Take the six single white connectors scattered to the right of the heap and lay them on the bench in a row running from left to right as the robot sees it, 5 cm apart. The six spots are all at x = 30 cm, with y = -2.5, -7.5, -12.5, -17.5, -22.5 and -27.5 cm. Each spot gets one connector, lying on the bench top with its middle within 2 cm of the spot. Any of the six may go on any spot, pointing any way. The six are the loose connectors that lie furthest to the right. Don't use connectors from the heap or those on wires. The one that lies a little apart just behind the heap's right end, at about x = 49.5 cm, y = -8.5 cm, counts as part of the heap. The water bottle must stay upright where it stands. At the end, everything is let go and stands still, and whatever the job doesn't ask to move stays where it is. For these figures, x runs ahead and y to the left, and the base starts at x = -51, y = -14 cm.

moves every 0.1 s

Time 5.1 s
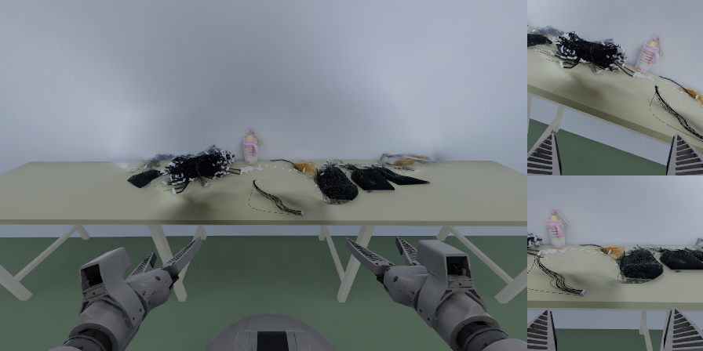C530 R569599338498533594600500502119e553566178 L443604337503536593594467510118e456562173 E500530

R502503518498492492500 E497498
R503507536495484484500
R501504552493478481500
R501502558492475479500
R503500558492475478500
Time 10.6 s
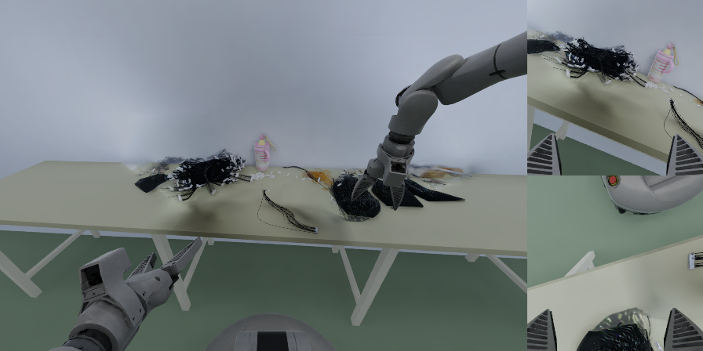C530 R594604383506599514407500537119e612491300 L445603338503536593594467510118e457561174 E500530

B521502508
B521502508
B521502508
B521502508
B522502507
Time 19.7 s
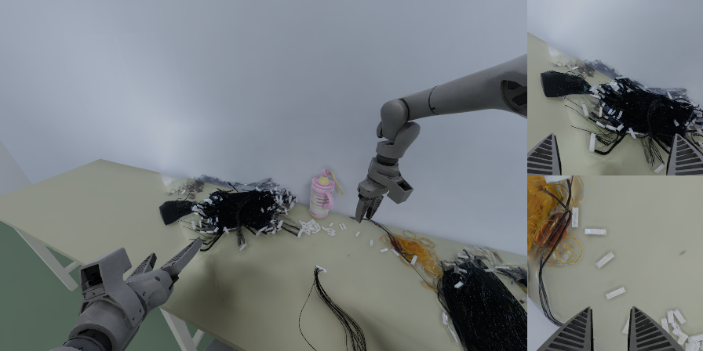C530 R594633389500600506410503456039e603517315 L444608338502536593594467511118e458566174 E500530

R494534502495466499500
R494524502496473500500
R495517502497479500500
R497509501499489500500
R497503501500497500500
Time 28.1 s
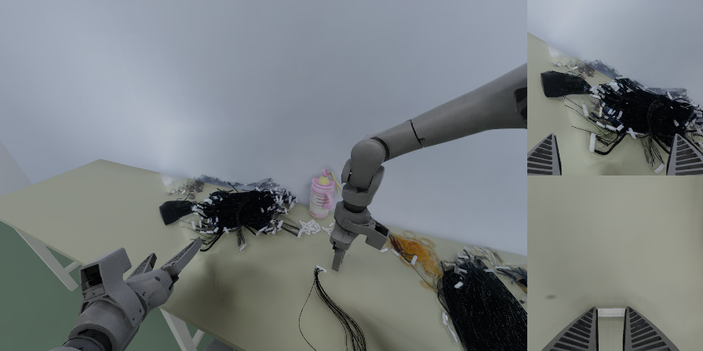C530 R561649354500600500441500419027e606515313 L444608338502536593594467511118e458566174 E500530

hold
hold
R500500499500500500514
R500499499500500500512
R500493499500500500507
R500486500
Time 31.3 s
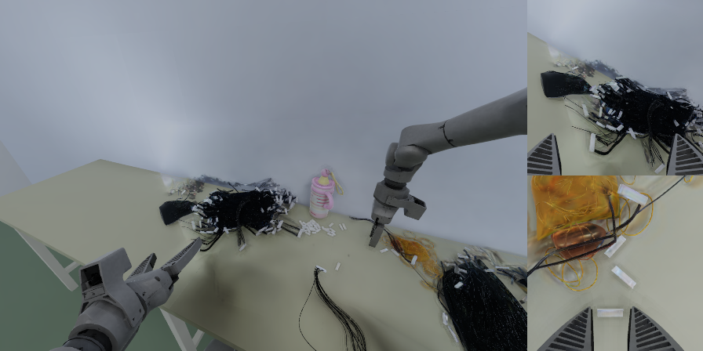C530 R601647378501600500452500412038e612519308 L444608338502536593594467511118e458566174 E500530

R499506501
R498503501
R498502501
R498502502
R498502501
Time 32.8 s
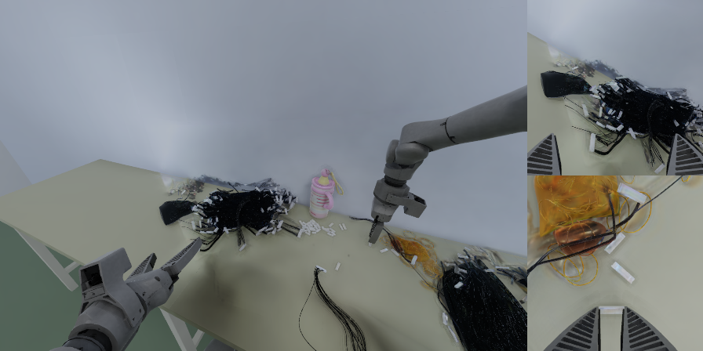C530 R600645378500600500453500412021e612518308 L444608338502536593594467511118e458566174 E500530

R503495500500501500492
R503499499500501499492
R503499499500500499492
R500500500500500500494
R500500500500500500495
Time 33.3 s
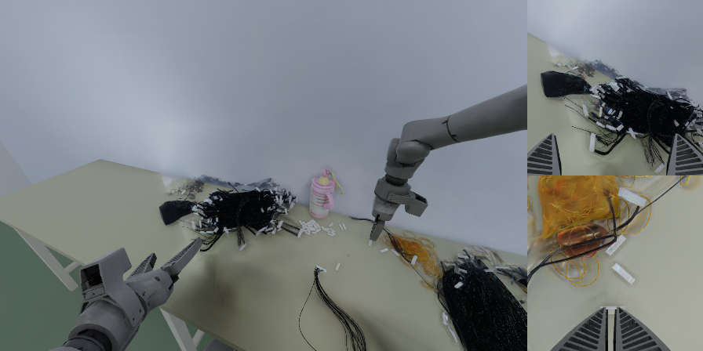C530 R601644378500600500452500412005e612517308 L444608338502536593594467511118e458566174 E500530

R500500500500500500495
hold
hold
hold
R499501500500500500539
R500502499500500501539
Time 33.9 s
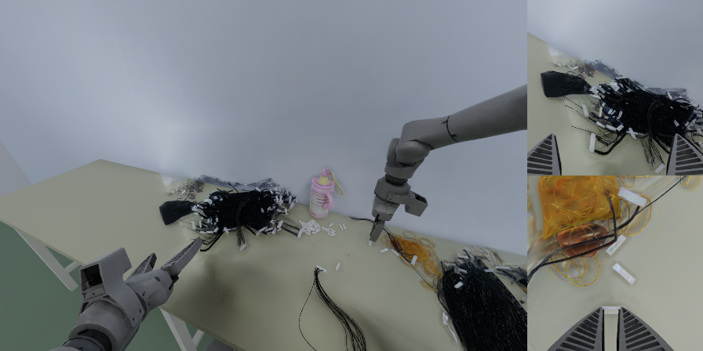C530 R601644378500600500452500412024e612517308 L444608338502536593594467511118e458566174 E500530

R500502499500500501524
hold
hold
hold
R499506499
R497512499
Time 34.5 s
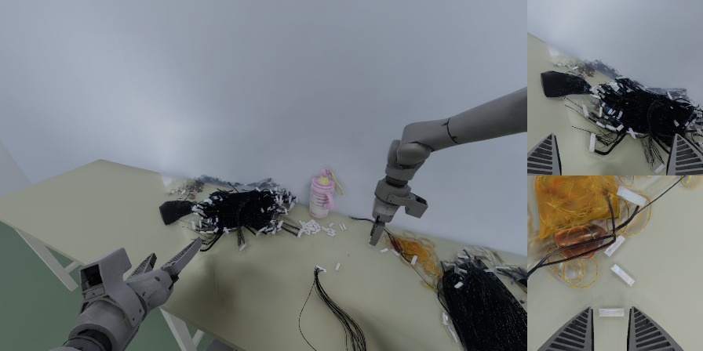C530 R601646378500600500452500412037e612518308 L444608338502536593594467511118e458566174 E500530

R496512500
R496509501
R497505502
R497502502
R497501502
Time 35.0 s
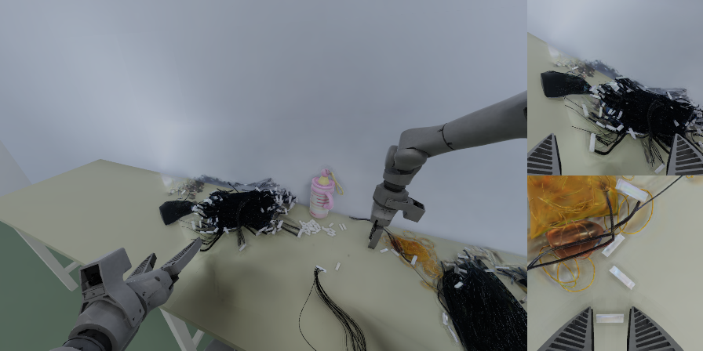C530 R601649377500600500452500412037e612520309 L444608338502536593594467511118e458566174 E500530

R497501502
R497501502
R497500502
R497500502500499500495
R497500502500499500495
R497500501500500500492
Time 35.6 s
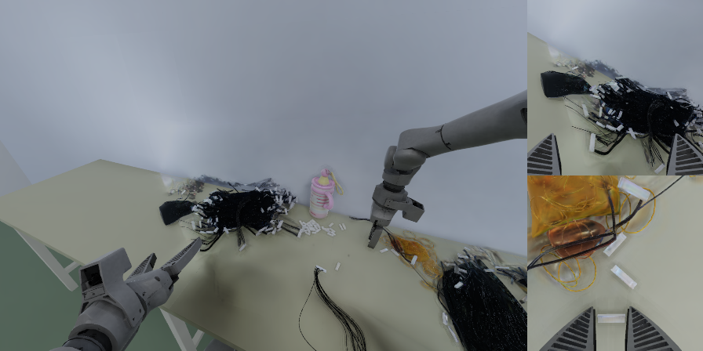C530 R601650378500600500453500412031e611520309 L444608338502536593594467511118e458566174 E500530

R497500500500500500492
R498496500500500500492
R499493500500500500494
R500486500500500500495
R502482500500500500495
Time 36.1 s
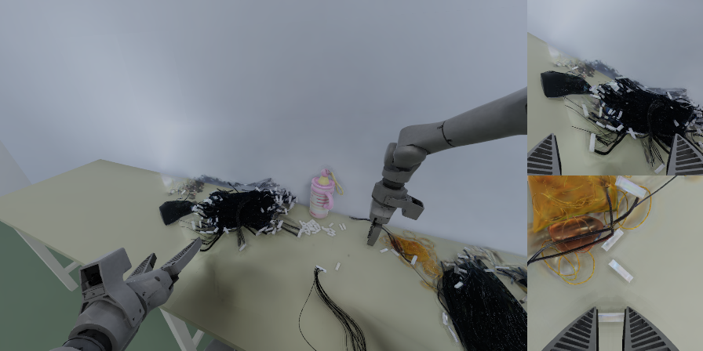C530 R599646378499600500453500412027e612519309 L444608338502536593594467511118e458566174 E500530

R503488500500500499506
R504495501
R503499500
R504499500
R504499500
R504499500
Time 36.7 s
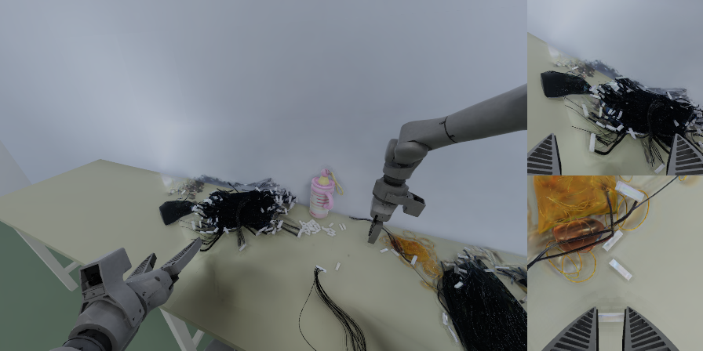C530 R599644378500600500453500412027e612517308 L444608338502536593594467511118e458566174 E500530

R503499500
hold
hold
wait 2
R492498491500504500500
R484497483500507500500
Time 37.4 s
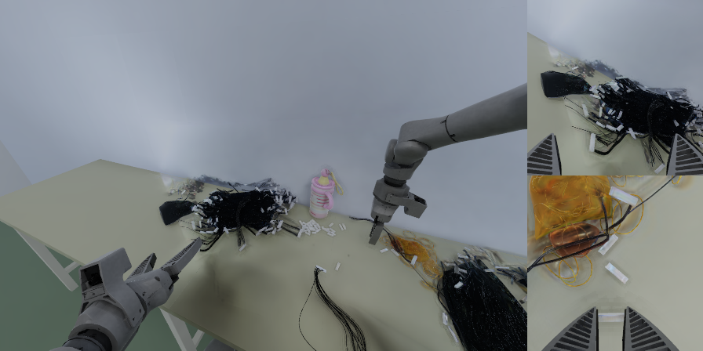C530 R599644375501600500450500413027e612516307 L444608338502536593594467511118e458566174 E500530

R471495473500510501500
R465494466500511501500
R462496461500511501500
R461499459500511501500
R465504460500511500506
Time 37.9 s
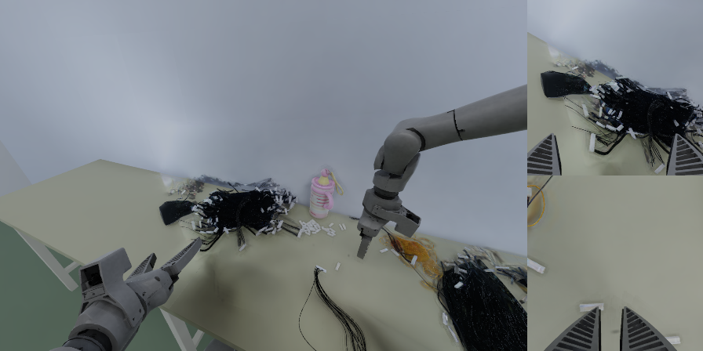C530 R581642358500600501433501425021e616515304 L444608338502536593594467511118e458566174 E500530

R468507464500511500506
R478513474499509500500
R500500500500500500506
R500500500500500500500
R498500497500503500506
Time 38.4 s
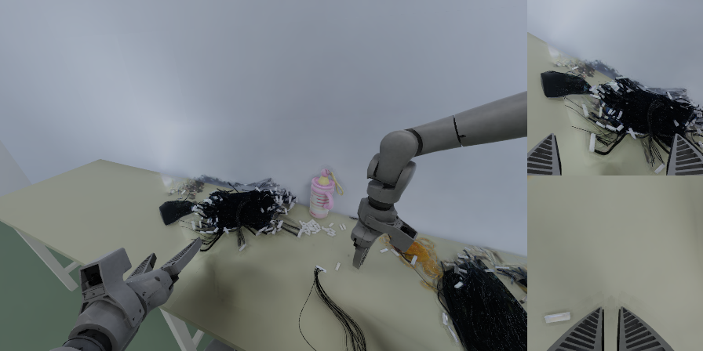C530 R576644351501600501427502431014e617517303 L444608338502536593594467511118e458566174 E500530

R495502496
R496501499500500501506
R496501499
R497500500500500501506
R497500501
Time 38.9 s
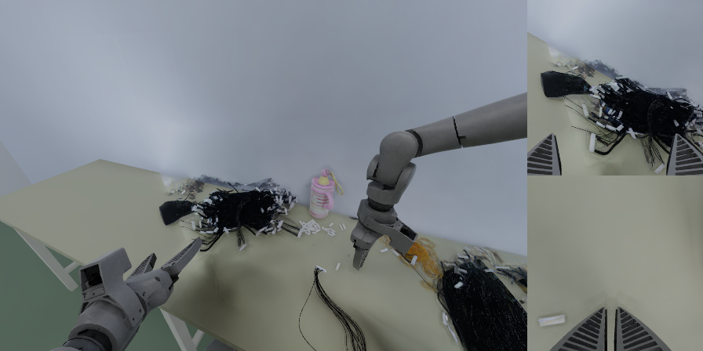C530 R575645350501600500427501432008e617517303 L444608338502536593594467511118e458566174 E500530

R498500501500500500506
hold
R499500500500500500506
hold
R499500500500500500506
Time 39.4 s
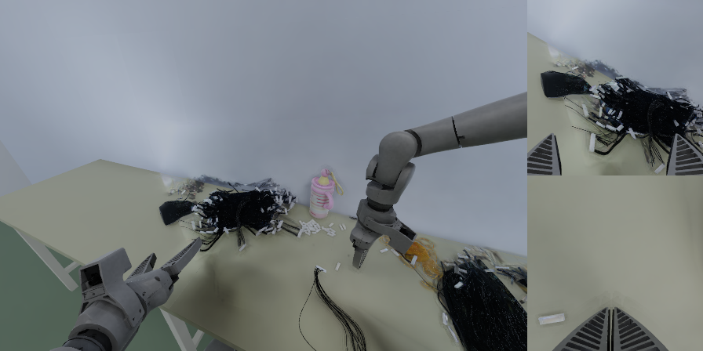C530 R575645350501600500427501432001e617517303 L444608338502536593594467511118e458566174 E500530

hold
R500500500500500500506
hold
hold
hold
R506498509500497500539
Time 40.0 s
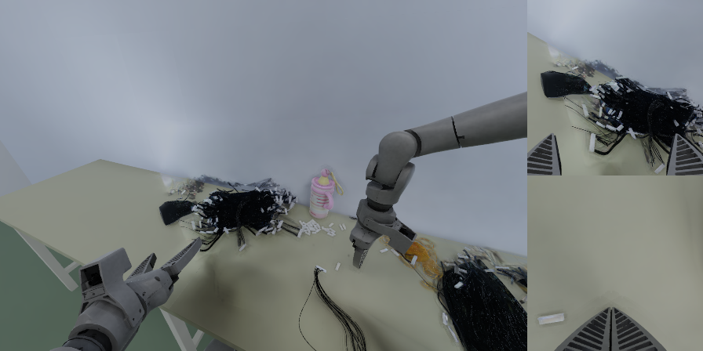C530 R575645351501600500428501431007e616517303 L444608338502536593594467511118e458566174 E500530

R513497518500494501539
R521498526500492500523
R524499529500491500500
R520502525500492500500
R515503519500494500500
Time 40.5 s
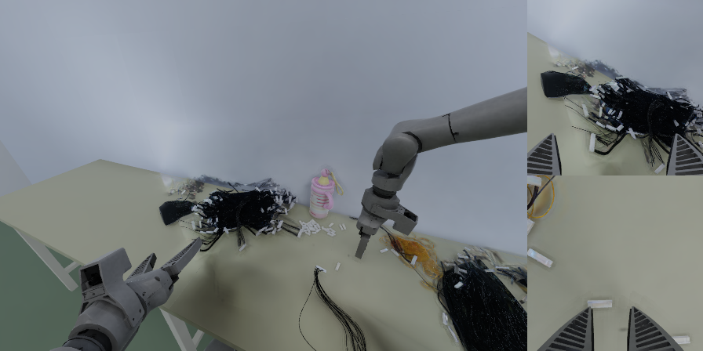C530 R584644364499600501438500422037e615517305 L444608338502536593594467511118e458566174 E500530

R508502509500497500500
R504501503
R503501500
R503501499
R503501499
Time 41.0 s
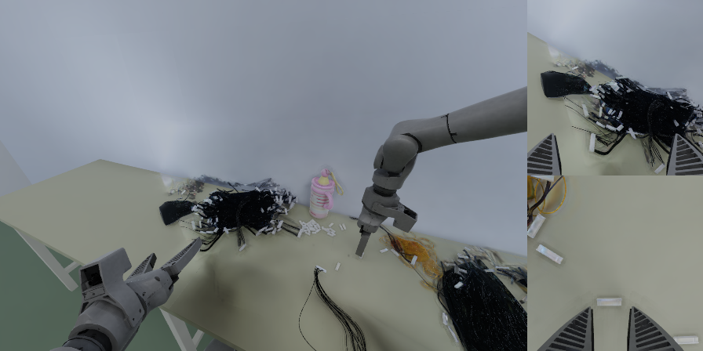C530 R584644365499600501439500421037e614517306 L444608338502536593594467511118e458566174 E500530

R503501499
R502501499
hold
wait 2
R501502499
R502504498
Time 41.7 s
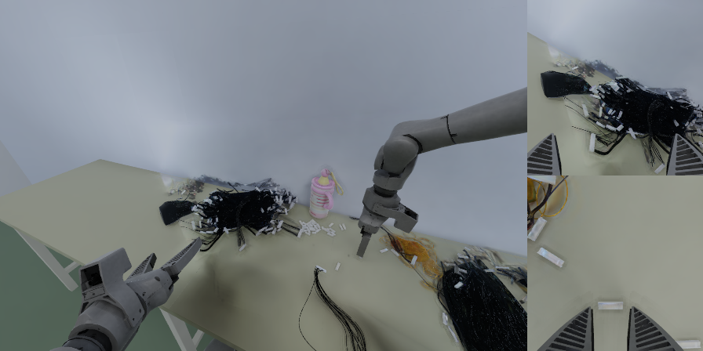C530 R585645365499600501439500421037e614517305 L444608338502536593594467511118e458566174 E500530

R502505498
R501505499
R501506501
R500505501
R501504502
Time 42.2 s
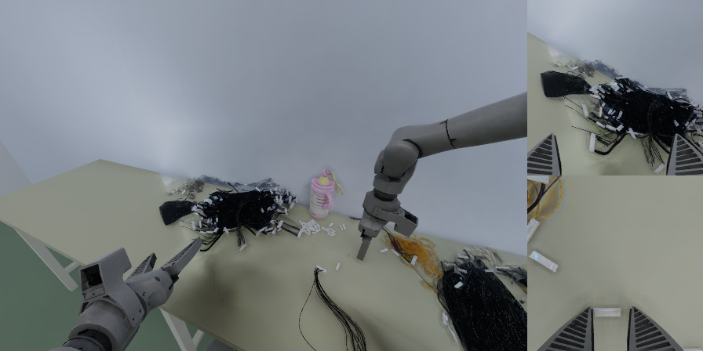C530 R586648364499600500439499420037e615519305 L444608338502536593594467511118e458566174 E500530

R500503502
R500502503
R500502503
R500501503
R500501503
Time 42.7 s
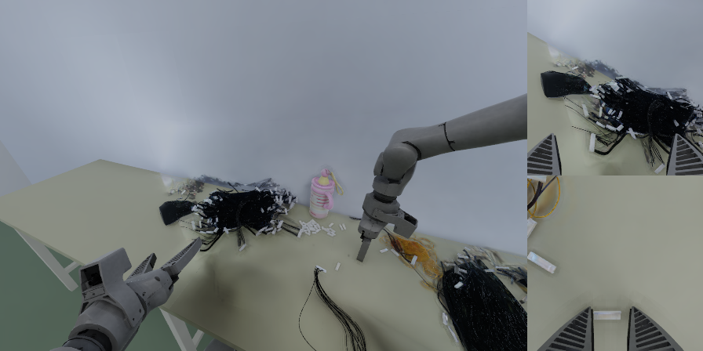C530 R586649364499600500439499421037e615519306 L444608338502536593594467511118e458566174 E500530

R500500503
R500500503
R500500503
R500501503
R499501502
R500500500
hold
R500499500
R500498500
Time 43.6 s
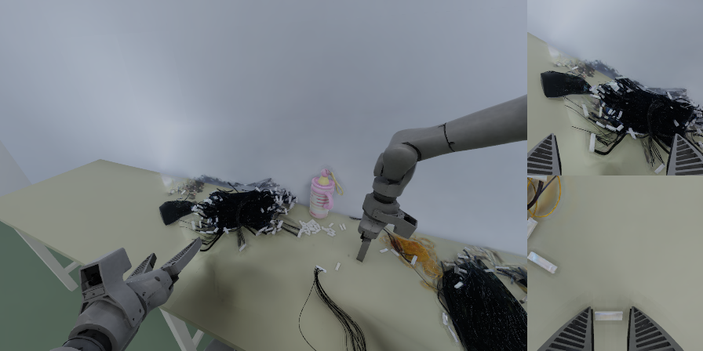C530 R586649364499600500439500421037e615520306 L444608338502536593594467511118e458566174 E500530

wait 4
R501500500
R501501501
R501501501
hold
hold
hold
R500501500499500500495
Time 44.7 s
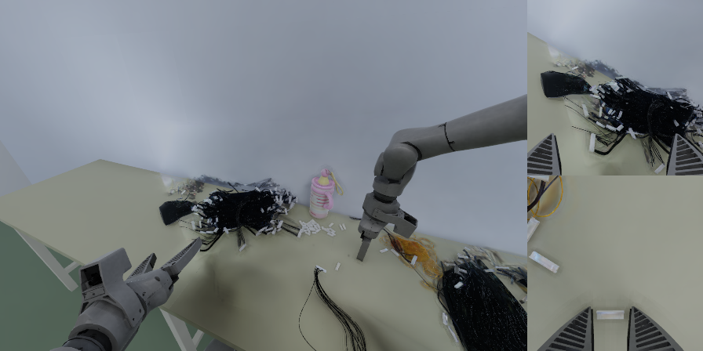C530 R586649365499600500439500421036e615519306 L444608338502536593594467511118e458566174 E500530

R500501500500500500495
R500501500500500500492
R499500499500500500492
R499500500500500500492
R500500500500500500494
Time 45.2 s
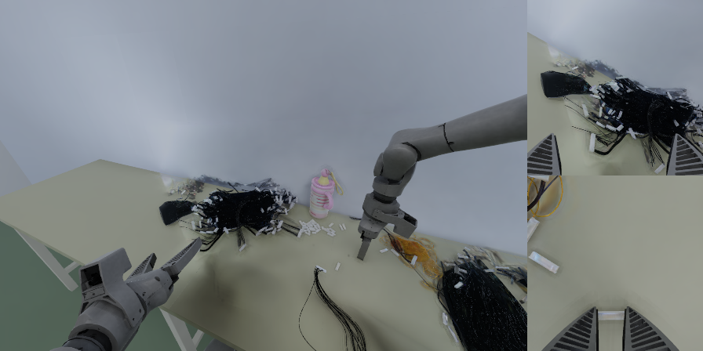C530 R586650365499600500439500421027e615519306 L444608338502536593594467511118e458566174 E500530

R500496500500500500495
R500493500500500500495
R500487499500500500506
R501482499
R501487500
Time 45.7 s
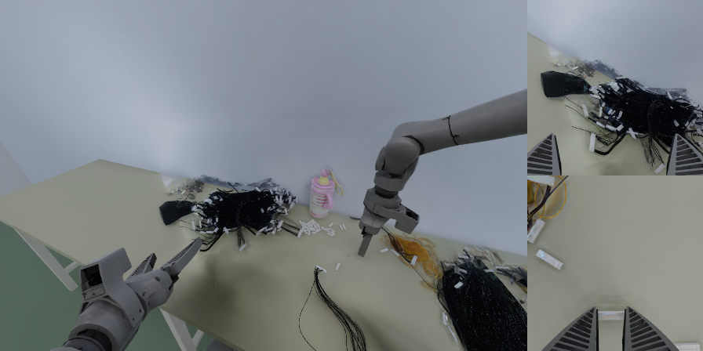C530 R586645365499600501439500420027e615517305 L444608338502536593594467511118e458566174 E500530

R502495500
R502499498
R501500498
hold
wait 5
R491497490
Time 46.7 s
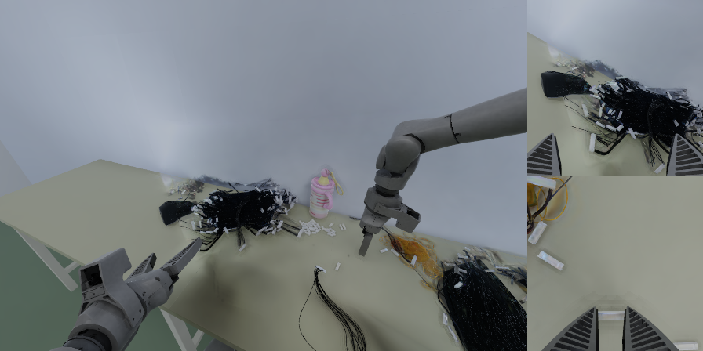C530 R586644364500600501439500420027e615517304 L444608338502536593594467511118e458566174 E500530

R482494479
R471496468
R466500463
R475510472
R487518484
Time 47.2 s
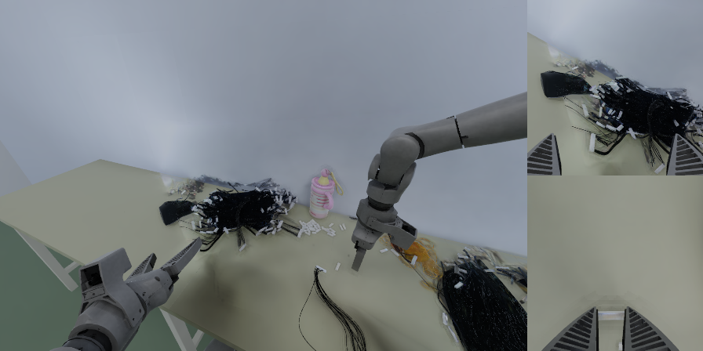C530 R575645350500600501439501420027e617517303 L444608338502536593594467511118e458566174 E500530

R492516492
R494510496
R496505499
R497502500
R498501501
